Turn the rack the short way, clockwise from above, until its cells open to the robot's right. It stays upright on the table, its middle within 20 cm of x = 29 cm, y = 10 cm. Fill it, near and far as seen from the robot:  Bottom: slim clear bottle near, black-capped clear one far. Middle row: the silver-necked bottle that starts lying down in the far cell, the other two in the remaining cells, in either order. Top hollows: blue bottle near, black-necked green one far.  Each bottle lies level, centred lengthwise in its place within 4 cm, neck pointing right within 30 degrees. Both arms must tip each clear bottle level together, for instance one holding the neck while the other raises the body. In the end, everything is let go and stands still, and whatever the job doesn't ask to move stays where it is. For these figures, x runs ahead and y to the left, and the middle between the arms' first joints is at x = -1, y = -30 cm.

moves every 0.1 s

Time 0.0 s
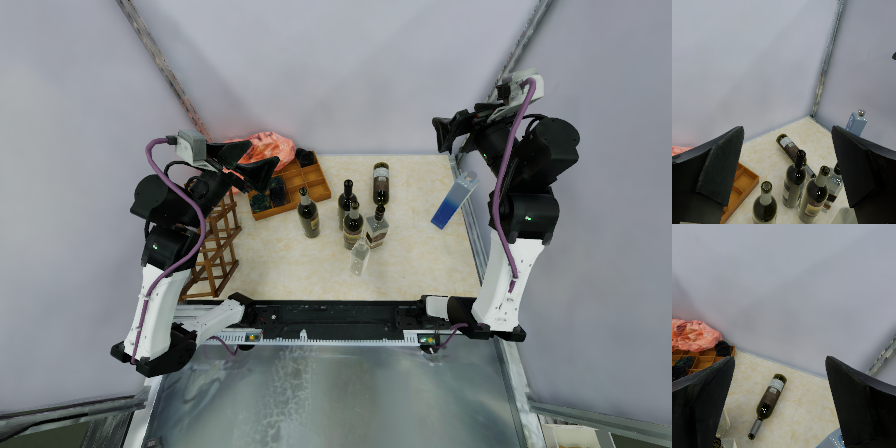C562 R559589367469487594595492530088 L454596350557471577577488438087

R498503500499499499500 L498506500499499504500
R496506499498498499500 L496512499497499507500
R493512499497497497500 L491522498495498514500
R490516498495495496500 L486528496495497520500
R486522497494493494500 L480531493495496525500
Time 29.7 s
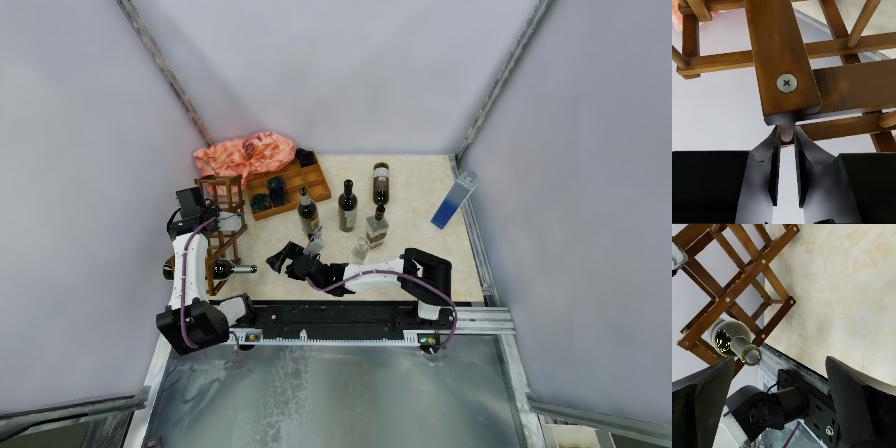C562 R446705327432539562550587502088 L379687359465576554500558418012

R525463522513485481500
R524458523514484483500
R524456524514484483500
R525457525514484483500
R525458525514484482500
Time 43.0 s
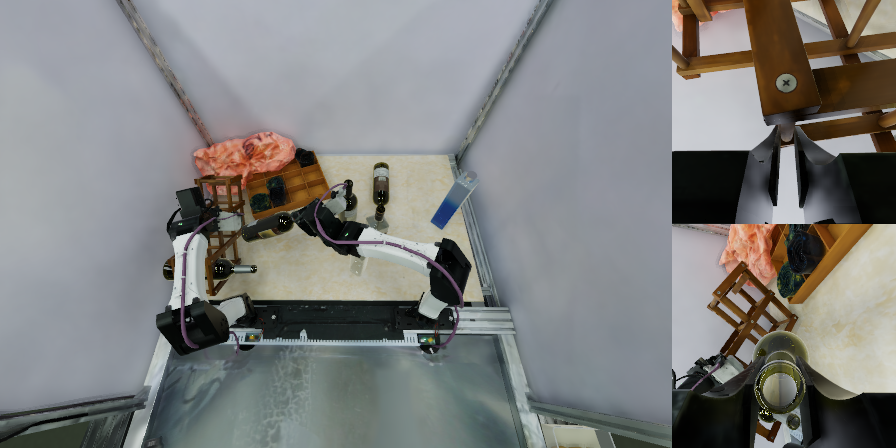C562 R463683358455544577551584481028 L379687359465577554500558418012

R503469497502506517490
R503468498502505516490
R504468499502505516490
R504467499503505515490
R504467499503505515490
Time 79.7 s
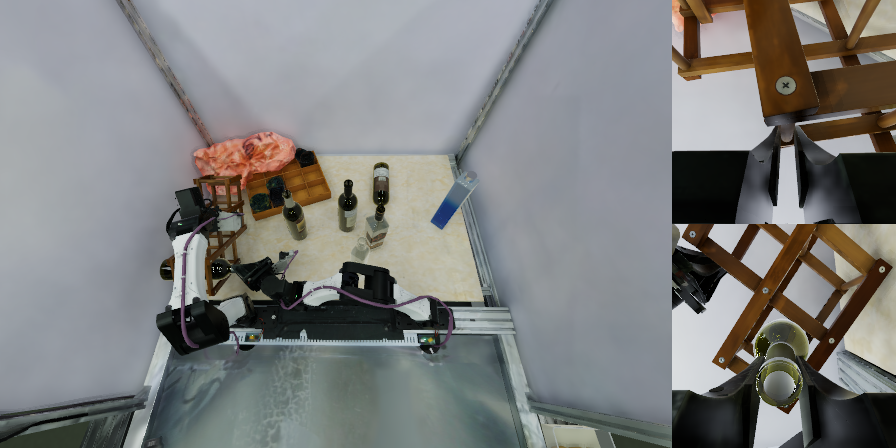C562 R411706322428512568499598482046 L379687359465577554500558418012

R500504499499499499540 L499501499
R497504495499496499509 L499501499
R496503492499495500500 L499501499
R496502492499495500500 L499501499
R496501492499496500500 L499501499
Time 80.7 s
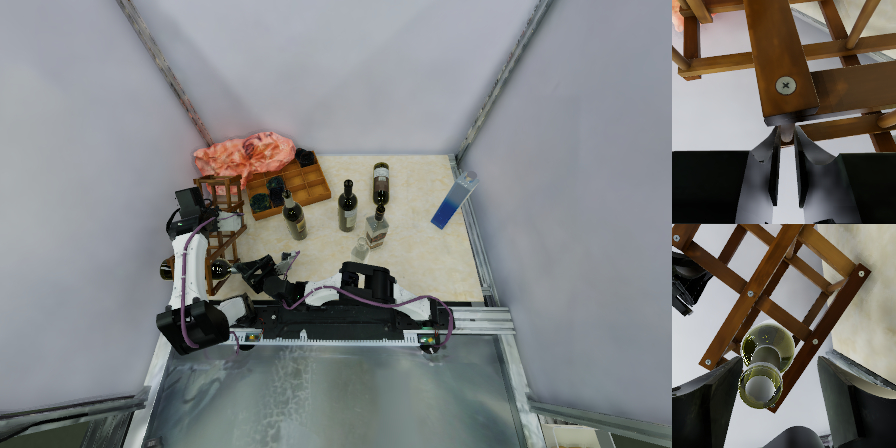C562 R414711322427515567503598481072 L379687359465577554500558418012

R538481491500501505500 L499501499
R541481488502500502500 L499501499
R539490484503499497500 L499501499
R527492485503498497500 L499501499
R521493490506497491500 L499501499
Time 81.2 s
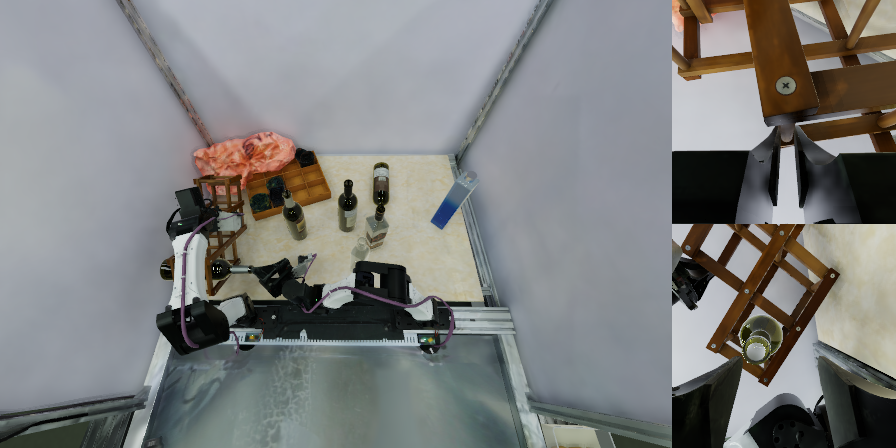C562 R428712318427519566508598480072 L379687359465577554500558418012

R517492496508495486500 L499501499
R518486504510494481500 L499501499
R520481509511493479500 L499501499
R521479515512493477506 L499502499
R523484520513493475506 L499501499
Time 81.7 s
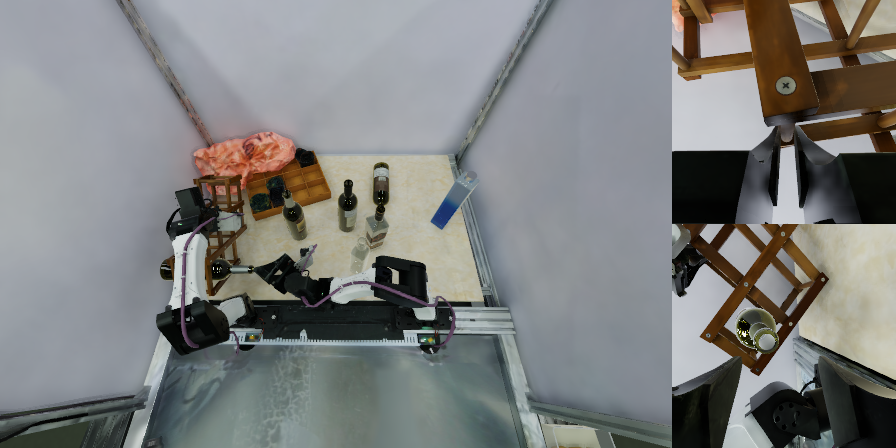C562 R434707319427528562528595490075 L379687359465577554500558418012

R523487521513492473507 L499501499
R520484521514491473500 L499501499
R519479521514490474505 L499501499
R519475522514490475500 L499501499
R521475523514490475505 L499501499
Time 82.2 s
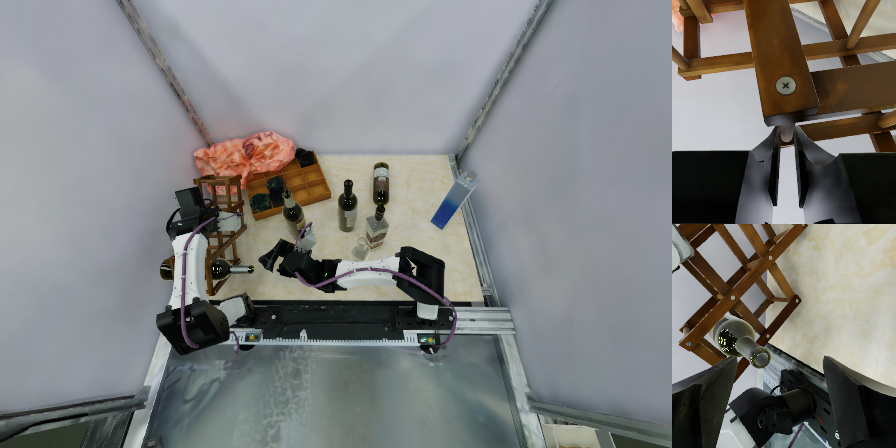C562 R441702328431542560555583505083 L379687359465577554500558418012

R522476523514490475500 L499501499
R523476524514490475500 L499501499
R524476524513490475500 L499501499
R524474524513490475500 L499501499
R525473525514490475500 L499501499
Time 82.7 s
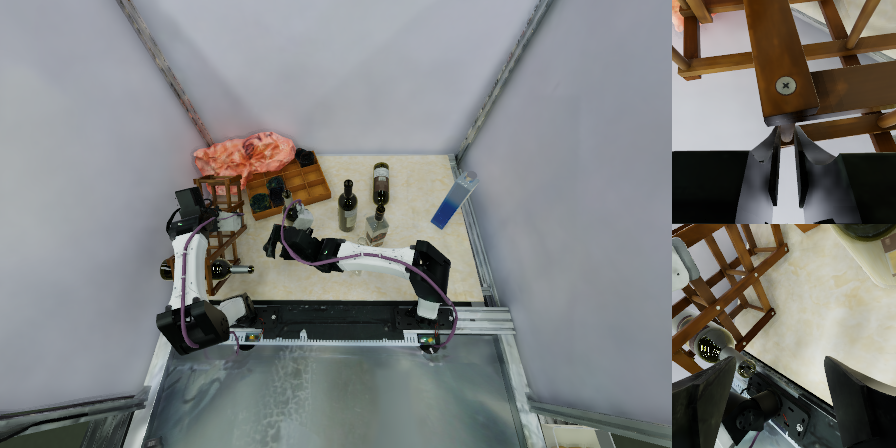C562 R447694338438552559574564521085 L379687359465577554500558418012

R526474525514490474500 L499501499
R526478525514490473500 L499501499
R526483526513490472500 L499501499
R525490526512489471500 L499501499
R526497527511490470500 L499501499
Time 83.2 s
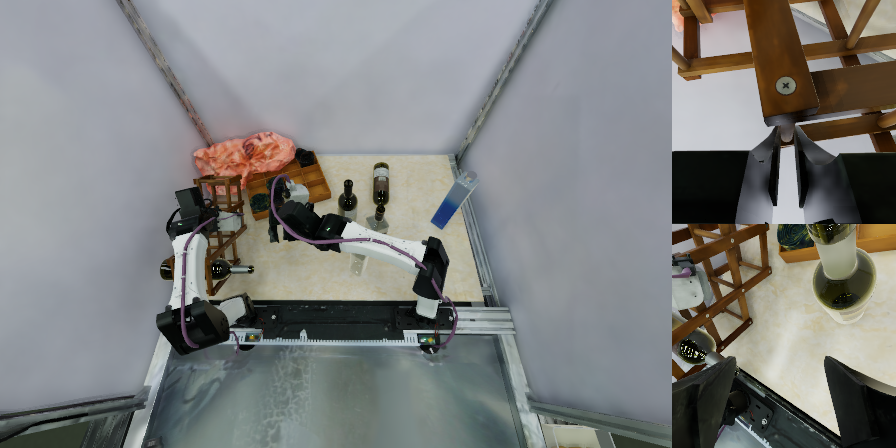C562 R453680348445557561583540538085 L379687359465577554500558418012

R527499527511490469500 L499501499
R524495527511490471500 L499501499
R522490528512491474500 L499501499
R519489527511493478500 L499501499
R518490526511494481500 L499501499
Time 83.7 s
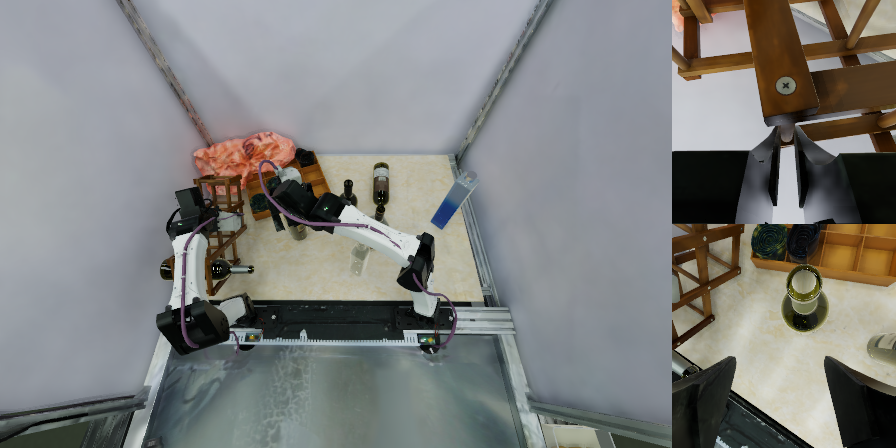C562 R458673357452563562585515551085 L379687359465577554500558418012

R514493522509497485500 L499501499
R511495519508499488500 L499501499
R508499514506500491500 L499502499
R506501511505501493500 L499501499
R506503509504502495500 L499501499
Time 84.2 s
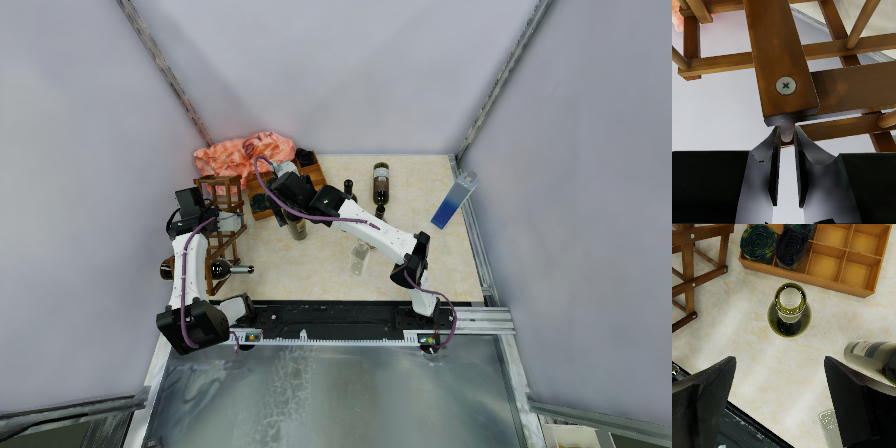C562 R460671360455564562583505555085 L379687359465577554500558418012

R505502510503503496500 L499502499
R504501510503503497500 L499502499
R504501510503503497500 L499501499
R503501508503502498500 L499501499
R502500505502502498500 L499501499
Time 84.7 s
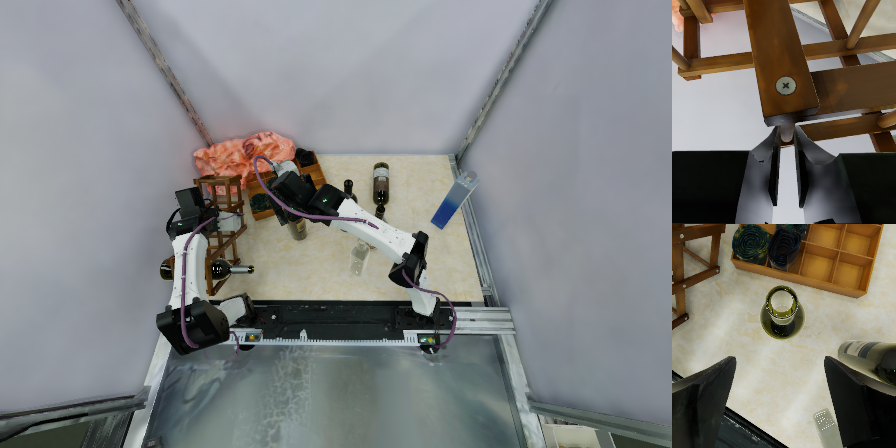C562 R461672362458564564584502554085 L379687359465577554500558418012

R501499503 L499501499
L499501499
L499501499
L499501499
L499501499
R495505504 L499501499
R490510510500499501500 L499501499
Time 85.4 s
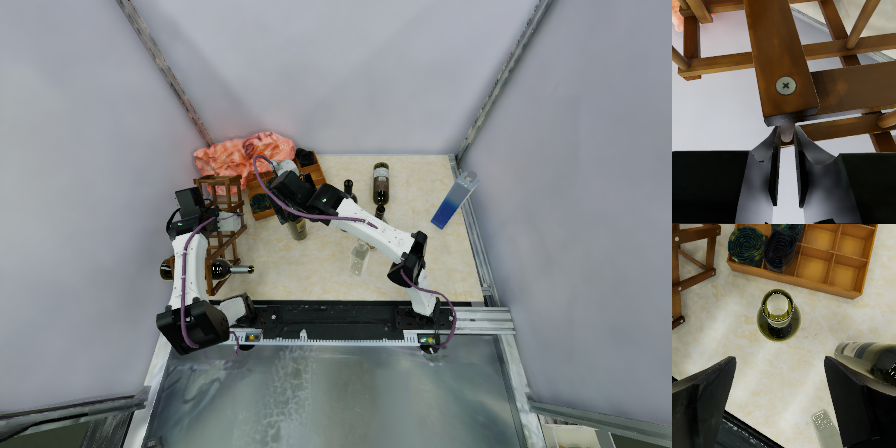C562 R461672363459564565585500553085 L379687359465577554500558418012

R485517517 L499501499
R481522522 L499501499
R478522525501498503500 L499501499
R475519524501497504500 L499501499
R477513520501497505500 L499501499
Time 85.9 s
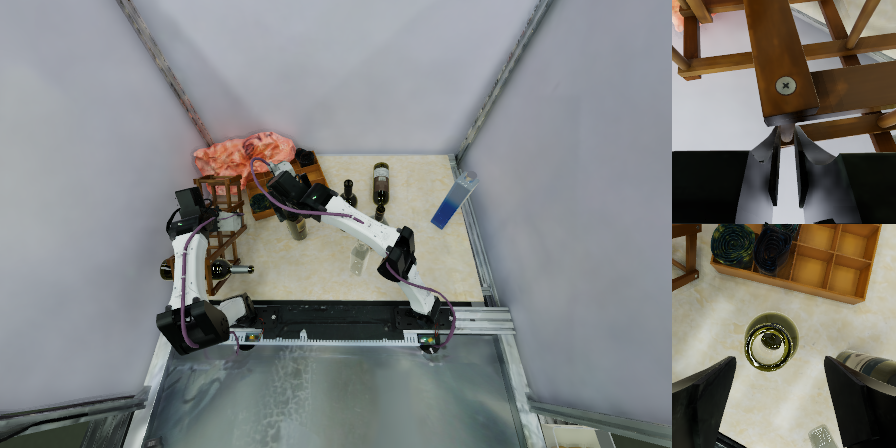C562 R458683372463566566586497551085 L379687359465577554500558418012

R478508517501497506500 L499501499
R483502509501497506500 L499501499
R487496504501497505500 L499501499
R489493501500497505500 L499501499
R490493500500498505500 L499501499
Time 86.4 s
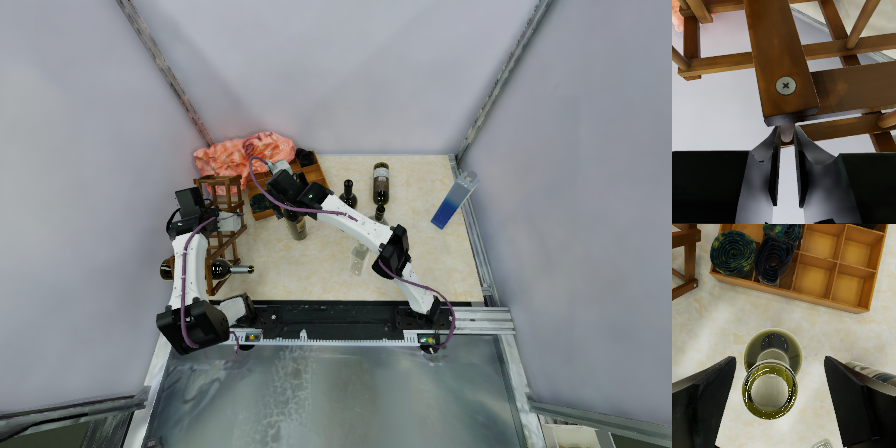C562 R455685375462564566586498552085 L379687359465577554500558418012

R491496499500498504460 L499501499
R493499498499498503460 L499501499
R494499499499498503460 L499501499
R495500499499498503460 L499502499
R496500500500499502460 L499501499
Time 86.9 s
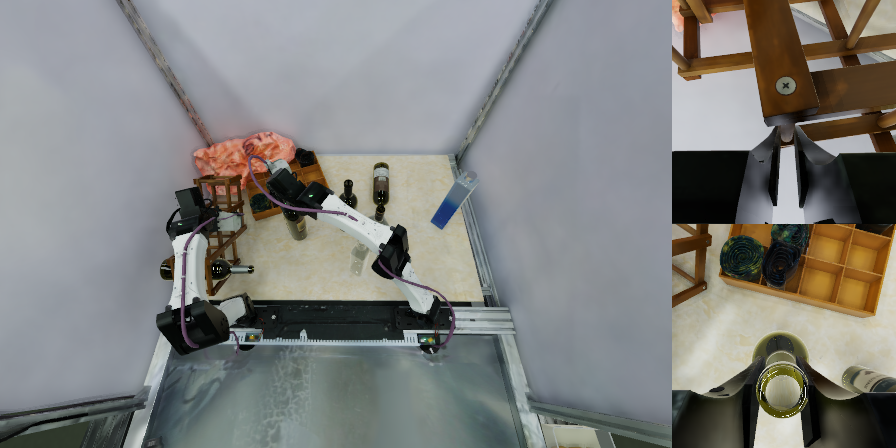C562 R453684375459564565584500553029 L379687359465577554500558418012

R498500501500500501472 L499502499
R499500501500500501472 L499502499
R499500501500500501472 L499501499
R503495497 L499501499
R507489492500501501490 L499501499
R512483485 L499501499
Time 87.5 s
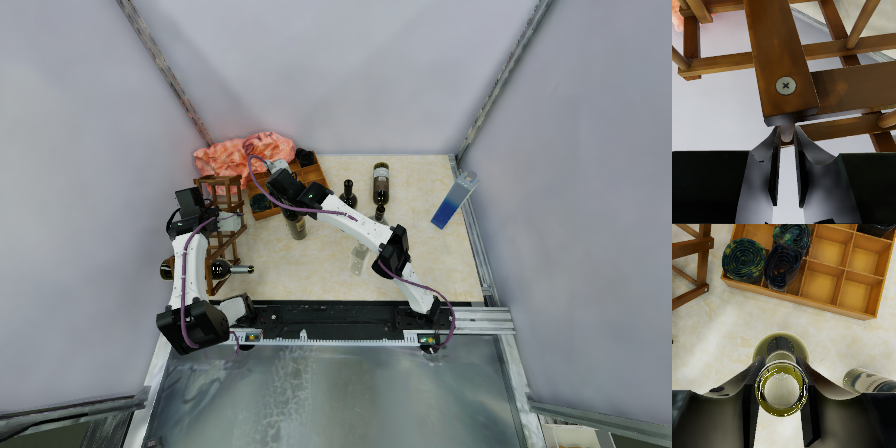C562 R453684375458563565584501554029 L379687359465577554500558418012

R518478477 L499501499
R522472472 L499501499
R525465470 L499501499
R522462470 L499501499
R519458472502501502490 L499501499
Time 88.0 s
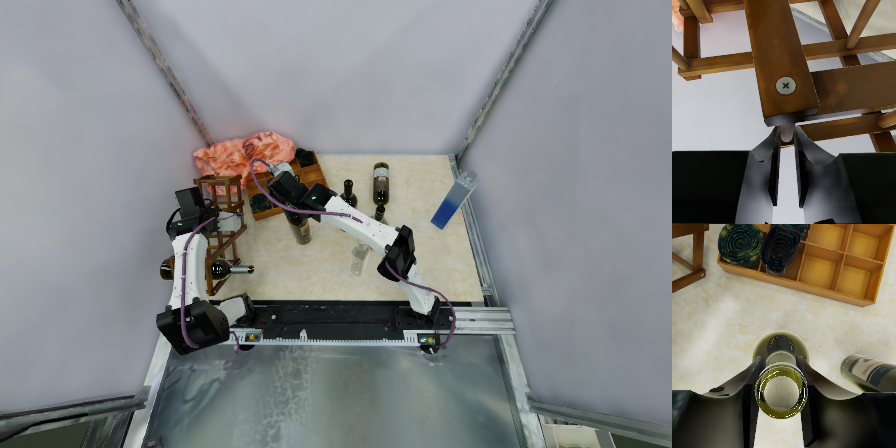C562 R456684371460566563584500554029 L379687359465577554500558418012

R516458479504501504490 L499501499
R514458485505502505490 L499501499
R512458490505502506490 L499501499
R510458493506503506490 L499501499
R510458493506503506490 L499501499
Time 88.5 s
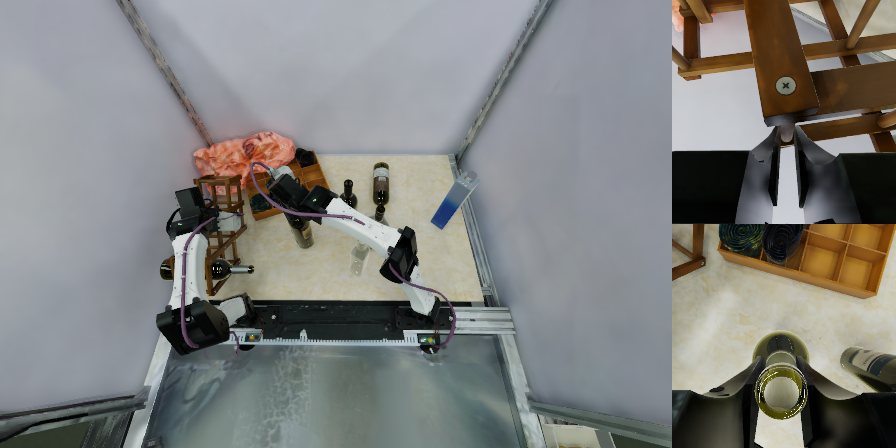C562 R458684367460568561584499555029 L379687359465577554500558418012

R510458493506503506490 L499501499
R509459494506502507490 L499501499
R507460497506502507490 L499501499
R505467501505502507490 L499501499
R502481503503502505490 L499501499
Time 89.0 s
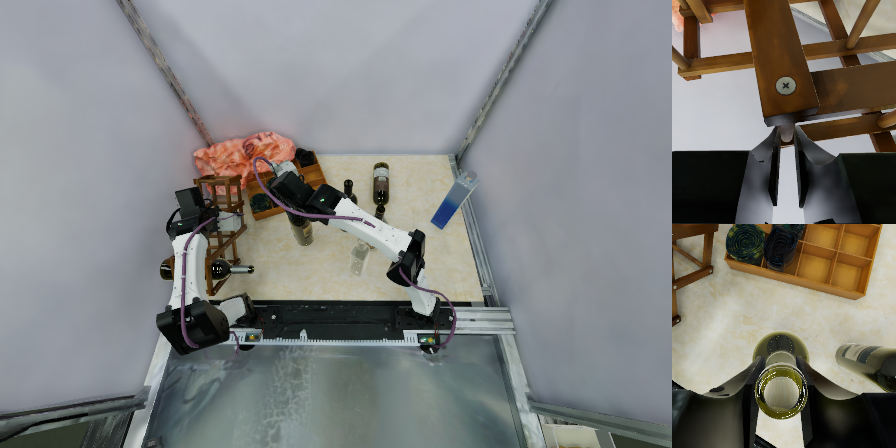C562 R461674364459564565585500553029 L379687359465577554500558418012

R498495504 L499501499
R495503504 L499501499
R494505503 L499501499
R494505503 L499501499
R495507503 L499501499
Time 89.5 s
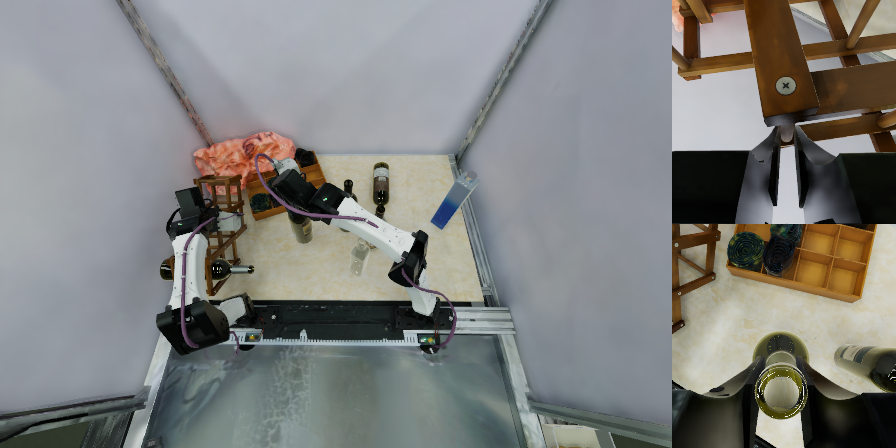C562 R461671365458562566585501552029 L379687359465577554500558418012

R495507503 L499501499
R495508503 L499501499
R495508502 L499501499
R496508501 L499501499
R497506500 L499501499
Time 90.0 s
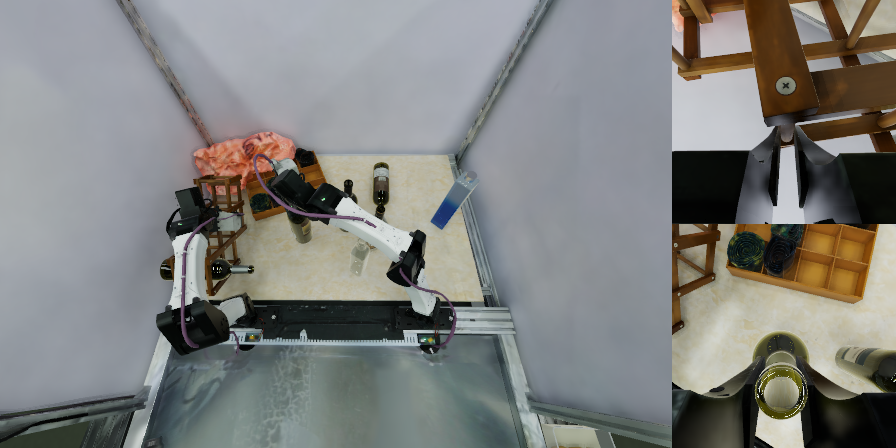C562 R460673365458563566585501552029 L379687359465577554500558418012

R498503500 L499501499
L499501499
L499501499
L499501499
L499501499
